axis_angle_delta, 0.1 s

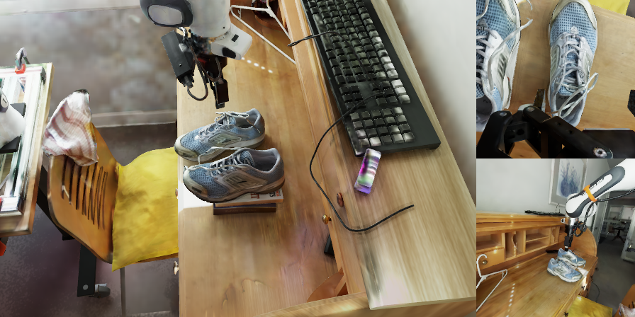R 615 -96 354, 0 -1 -100, -22 98 -1, 88. Camera 582 -834 1171, 7 55 -83, 99 -12 0

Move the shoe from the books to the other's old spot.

position: -1.7 0.6 0.6; rotation: 0.97 -0.16 0.18 1.0
